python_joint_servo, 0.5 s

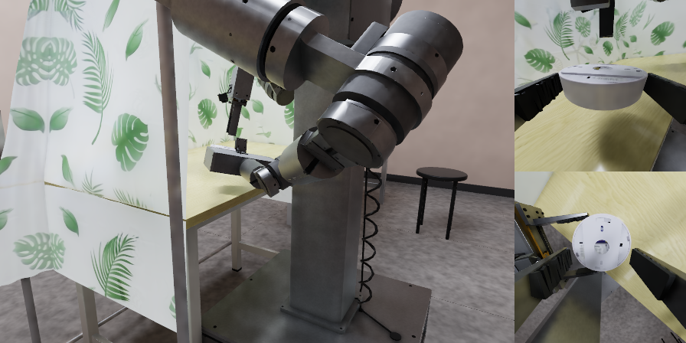R joints 147 -114 -141 -75 29 120 42, 190 86 168, 13 18 -98, 66 -75 -5, 68. L joints -27 -104 127 -112 21 -22 39, 179 112 104, 78 -63 0, -62 -76 -22, 93. Camera -369 835 278, 52 -82 -24, -84 -54 0
right.servo_j([2.566, -1.986, -2.459, -1.314, 0.511, 2.089, 0.734])
right.gripper.move(0.068)
left.servo_j([-0.479, -1.814, 2.222, -1.952, 0.361, -0.386, 0.688])
left.gripper.move(0.093)

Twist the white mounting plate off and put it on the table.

right.servo_j([2.544, -1.971, -2.482, -1.300, 0.505, 2.051, 0.726])
left.gripper.move(0.079)
